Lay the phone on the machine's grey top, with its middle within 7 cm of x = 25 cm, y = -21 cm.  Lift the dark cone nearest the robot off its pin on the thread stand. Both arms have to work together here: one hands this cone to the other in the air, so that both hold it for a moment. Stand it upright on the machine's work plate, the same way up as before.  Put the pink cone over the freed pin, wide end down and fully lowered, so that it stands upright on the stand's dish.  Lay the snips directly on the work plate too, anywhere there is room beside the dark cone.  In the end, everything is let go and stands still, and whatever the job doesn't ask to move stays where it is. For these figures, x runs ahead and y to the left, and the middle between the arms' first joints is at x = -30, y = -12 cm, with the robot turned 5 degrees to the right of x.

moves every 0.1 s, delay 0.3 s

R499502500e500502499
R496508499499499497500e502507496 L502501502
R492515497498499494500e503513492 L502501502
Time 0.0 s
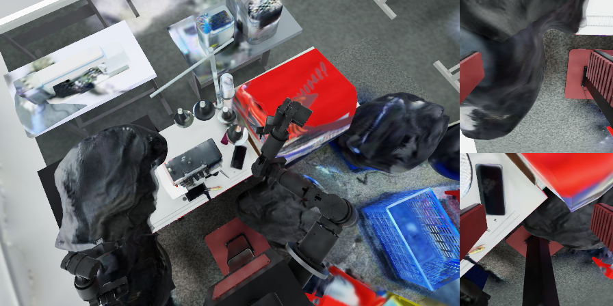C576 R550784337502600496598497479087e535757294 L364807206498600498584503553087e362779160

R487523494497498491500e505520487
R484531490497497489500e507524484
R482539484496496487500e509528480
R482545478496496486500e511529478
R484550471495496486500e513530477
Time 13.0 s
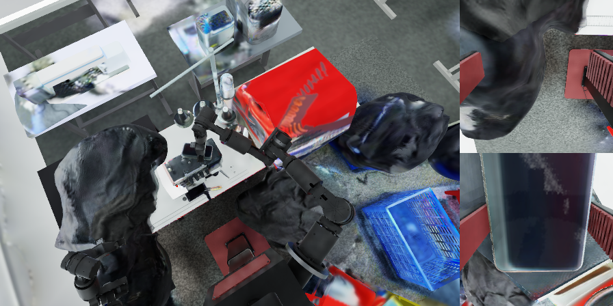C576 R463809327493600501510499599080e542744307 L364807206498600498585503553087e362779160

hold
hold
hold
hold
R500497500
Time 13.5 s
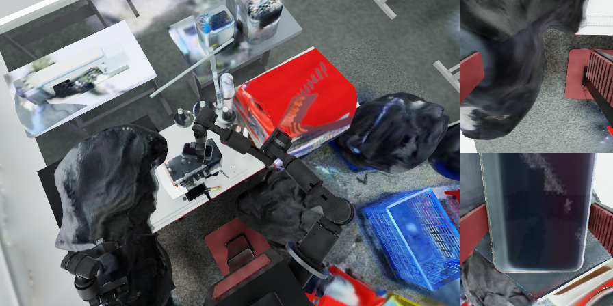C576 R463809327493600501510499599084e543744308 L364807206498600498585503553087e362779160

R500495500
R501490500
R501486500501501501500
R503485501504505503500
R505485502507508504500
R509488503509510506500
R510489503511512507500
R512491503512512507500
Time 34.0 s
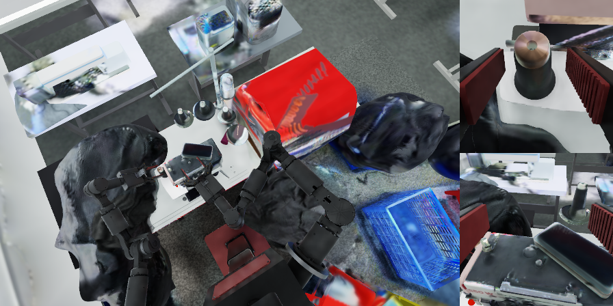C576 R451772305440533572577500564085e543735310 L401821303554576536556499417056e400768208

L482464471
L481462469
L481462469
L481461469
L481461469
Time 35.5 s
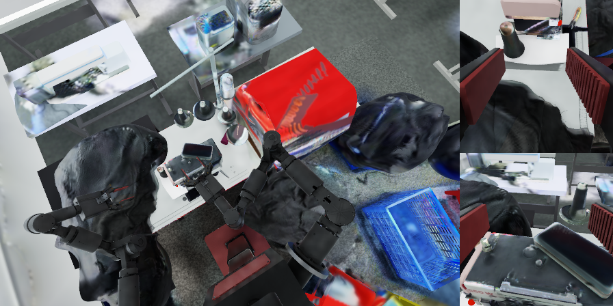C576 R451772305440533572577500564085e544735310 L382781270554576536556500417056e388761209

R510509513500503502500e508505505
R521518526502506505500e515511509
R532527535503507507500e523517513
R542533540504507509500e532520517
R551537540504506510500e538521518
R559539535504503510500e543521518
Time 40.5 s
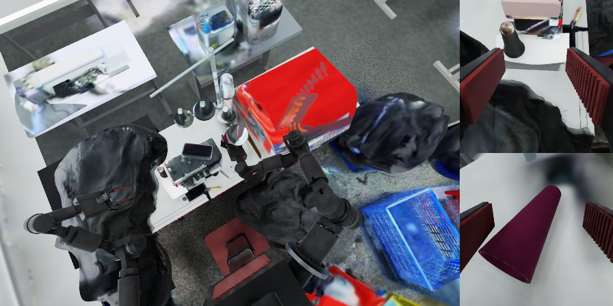C576 R496862371471553580594530515078e584764317 L382781270554576536556500417056e388761209

R498503506
R499502503
R500501502500500500494
R499500501500500500494
R499500500500500500489
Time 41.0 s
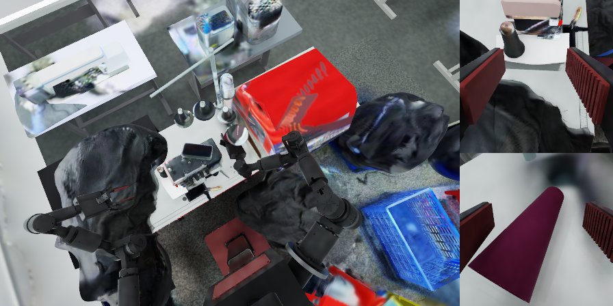C576 R495864373471553580594530515078e583764317 L382781270554576536556500417056e388761209

R500500500500500500489
R500500500500500500489
R500500500500500500489
R500500500500500500489
R500500500500500500489
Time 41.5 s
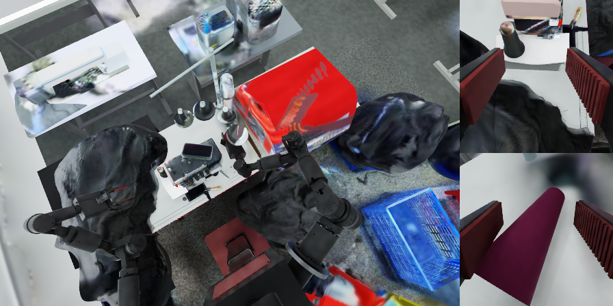C576 R495864374471553580594530515059e582765317 L382781270554576536556500417056e388761209

R500500500500500500489
R500500500500500500489
R500500500500500500489
R500500500500500500489
R500500500500500500489
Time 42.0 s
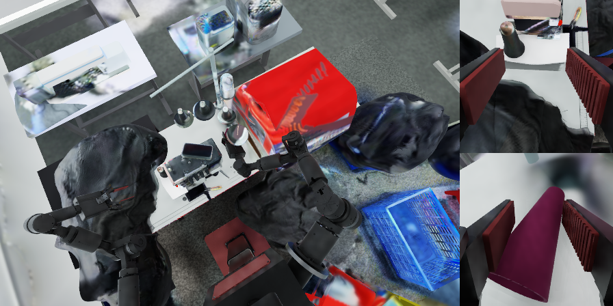C576 R494863374470552580594531515039e582764317 L382781270554576536556500417056e388761209

R500500500500500500489
R500500500500500500494
R500500500500500500494
R502497496500500500494
R503493491500500500504
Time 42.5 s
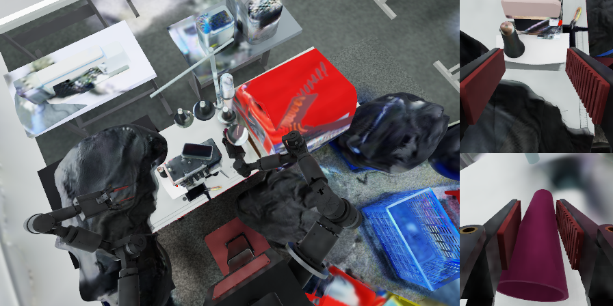C576 R494863374470552580594531515032e582764317 L382781270554576536556500417056e388761209

R506487483
R509481478
R507484481
R504489487
R502495494
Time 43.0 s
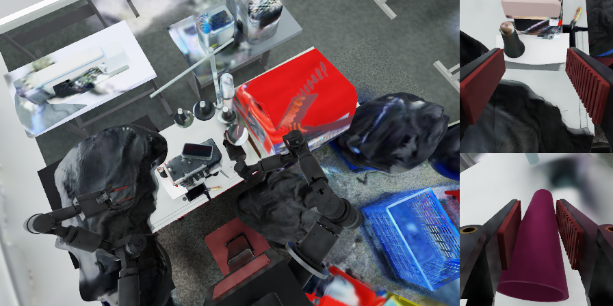C576 R496858368471553580594530515032e584763318 L382781270554576536556500417056e388761209

R501498499
hold
hold
hold
hold
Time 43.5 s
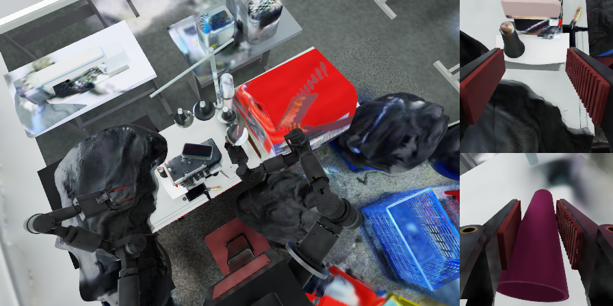C576 R498856364471553580594530515032e585762319 L382781270554576536556500417056e388761209

R505502489501498498500e499501499
R518507461502493492500e498499500
R536511434502487485500e497497501
R550510422502484481500e496496502
R554504433502485482500e496496502
R540500457502490488500e496497501
R517499482501496495500e498499500
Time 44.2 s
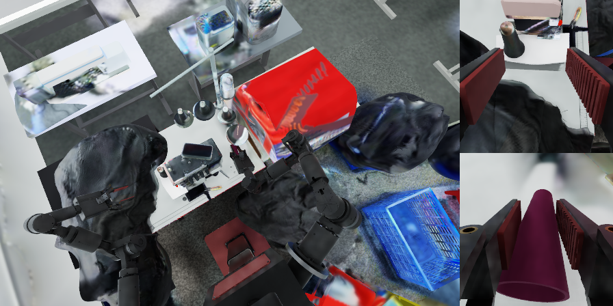C576 R512859343469556577595512529032e585761319 L382781270554576536556500417056e388761209

R503500496
hold
hold
hold
R499502499
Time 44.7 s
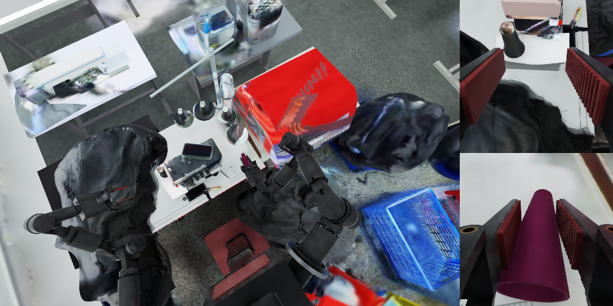C576 R522859331469558575593501538032e584760320 L382781270554576536556500417056e388761209

R499503500
R500507500
R500509500
R500508499
R499506499501499500500
R499503499501499500529
R500501499500500500529
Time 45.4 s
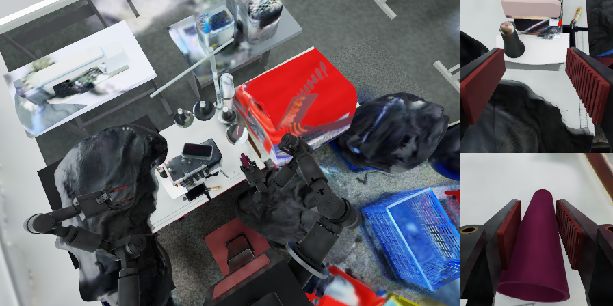C576 R521862332468558575593501538032e583761319 L382781270554576536556500417056e388761209

R500500500500500500523
R500501500500500500506
hold
hold
hold
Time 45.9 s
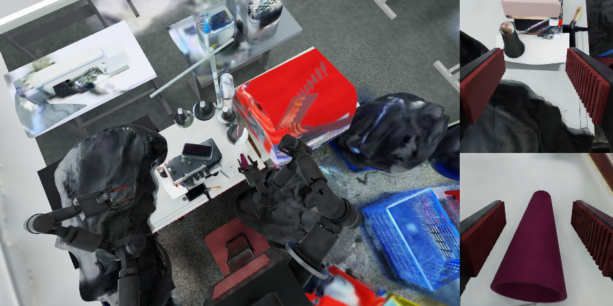C576 R521863332468557576592501538060e583762318 L382781270554576536556500417056e388761209

R500500500497500499500
R500501500495501499500
R501501500491501497500
R501502499487501495500
R500500502485502495500
R500500502484503495500e504460518
R500500502483503494500e504460516
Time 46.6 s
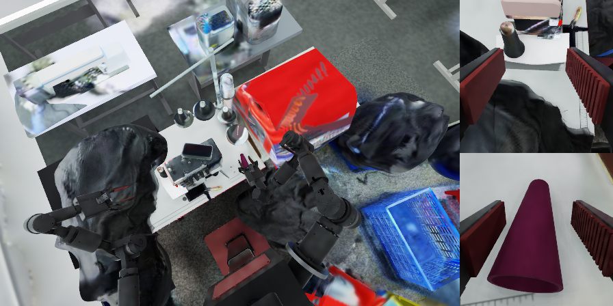C576 R522865330472568567593501538060e585755322 L382781270554576536556500417056e388761209

R499500502483503494500
R500500503483504495500
R500500502483503495500
R500500502484504495500
R500500502484504494500
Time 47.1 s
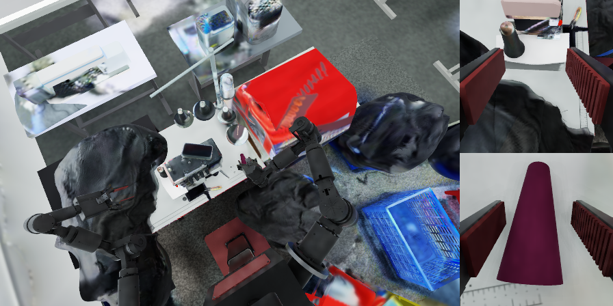C576 R523866329483589543594501534060e588739329 L382781270554576536556500417056e388761209

R499501501483504494500
R499501501483505495500
R499501501487505496500
R500500501491504497500
R500500500495502499494
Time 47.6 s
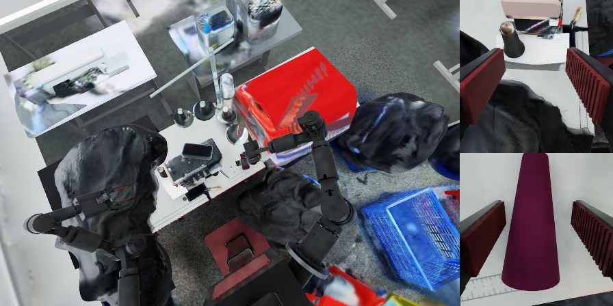C576 R523867328495599515595500531060e591731331 L382781270554576536556500417056e388761209

R500500500498501500494
R500500500500500500489
R500500500500500500489
R500500500500500500489
R500500500500500500489
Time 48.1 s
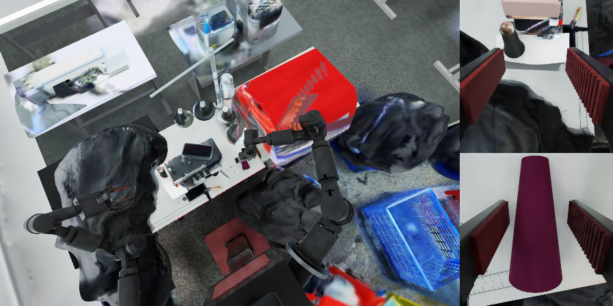C576 R522867329498600507596500528053e591732331 L382781270554576536556500417056e388761209

R500500500500500500489
R500500500500500500489
R500500500500500500489
R500500500500500500494
R500500500500500500494
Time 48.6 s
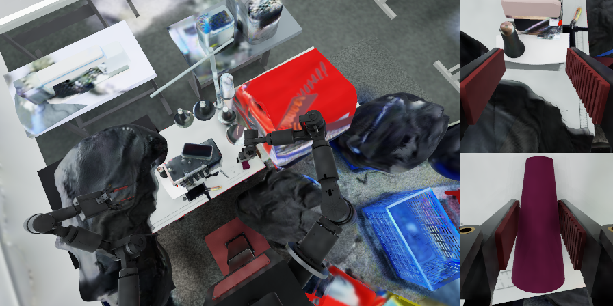C576 R522867329498600507596500528034e591732331 L382781270554576536556500417056e388761209

R500497500500500500494
R500493499500500500504
R500484498
R500477498501500500500
R500472498506503501500
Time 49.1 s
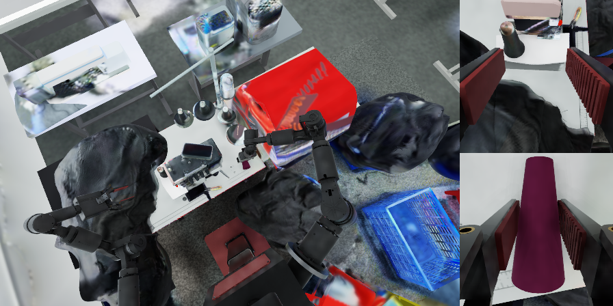C576 R523866329498600507596500528034e591731331 L382781270554576536556500417056e388761209

R501471497509505501500
R500470496513505501500
R500470496516507501500
R499470495517506502500
R499469495517506502500
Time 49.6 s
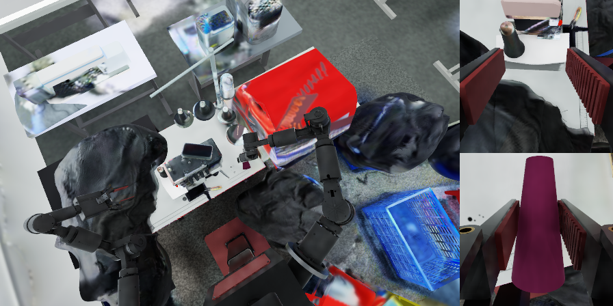C576 R523854327498599517598499520034e591725332 L382781270554576536556500417056e388761209

R499470494516506501500
R498470493516506501500
R498469494517506501500
R497468495517505501500e455501485
R495466498517503501500e455498483
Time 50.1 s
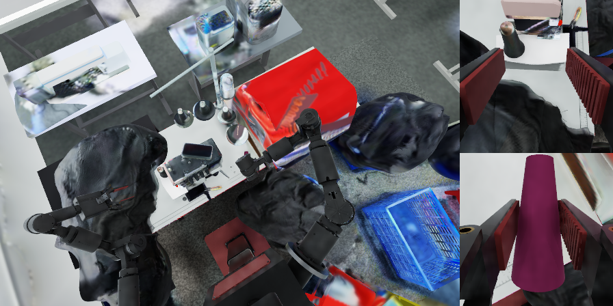C576 R524837326501588548600498501035e578723329 L382781270554576536556500417056e388761209

R494464500518501500500
R492462502518500499500
R490461503519499499500
R490459505519498499500
R490459504519497499500
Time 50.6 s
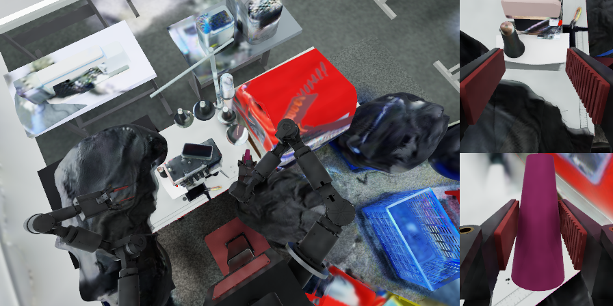C576 R524821325504571570600500494035e559724322 L382781270554576536556500417056e388761209

R490459505519498499500
R490459505519498499500
R491459507519498500500
R491459508519498500500
R490459515519497500500
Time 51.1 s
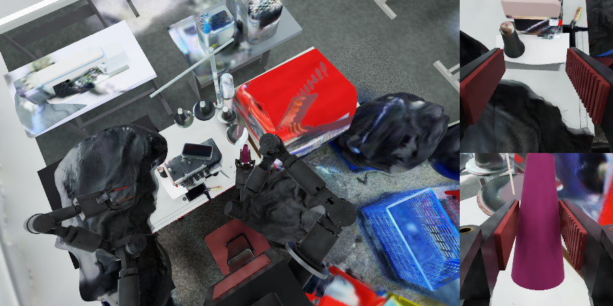C576 R519798328503540592600500497035e543724311 L382781270554576536556500417056e388761209

R490460521519496500500
R491460529519496500500
R491460533519495500500
R491463534518495501500
R492466533516496501500
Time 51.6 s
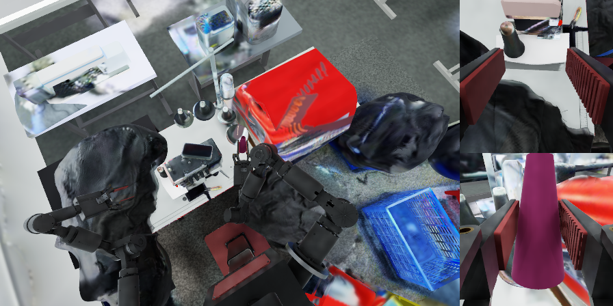C576 R515778337498507600600501502035e537721305 L382781270554576536556500417056e388761209

R494473531512497500500
R495478528510497501500
R496485520507498501500
R497490513504499500500
R499495506
